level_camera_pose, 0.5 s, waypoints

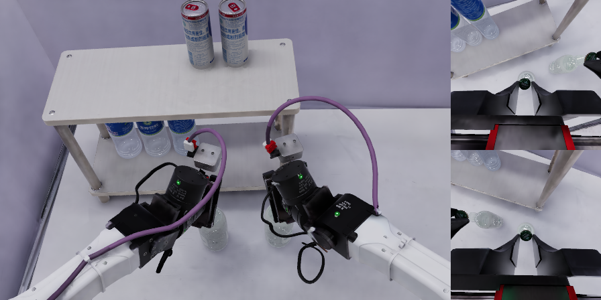R 63 793 443, -24 63 74, 95 0 30, 27. L -95 795 442, 25 63 74, 94 1 -33, 26. Camera 994, -5 81 58, 100 7 0
R516698361476563574595500530027 L476699360525563574594501467026

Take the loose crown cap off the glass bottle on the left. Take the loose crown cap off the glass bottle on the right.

R519701347475552582596503527023 L472703348526553581595498470023
